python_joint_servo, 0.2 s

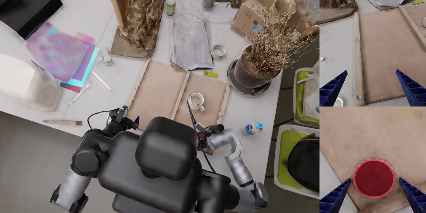R joints -11 -49 32 -118 -43 77 -111, 256 -208 21, 11 23 -97, 91 -42 0, 103. L joints 49 17 -11 -140 9 29 94, 240 228 112, 79 -10 -60, -15 -99 -3, 103. Camera 15 -22 1318, 25 8 -96, 33 -94 0
right.servo_j([-0.193, -0.851, 0.555, -2.053, -0.757, 1.337, -1.944])
right.gripper.move(0.103)
left.servo_j([0.863, 0.302, -0.196, -2.447, 0.165, 0.501, 1.634])
left.gripper.move(0.103)

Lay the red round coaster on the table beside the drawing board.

right.servo_j([-0.189, -0.847, 0.560, -2.043, -0.750, 1.327, -1.948])
right.gripper.move(0.074)
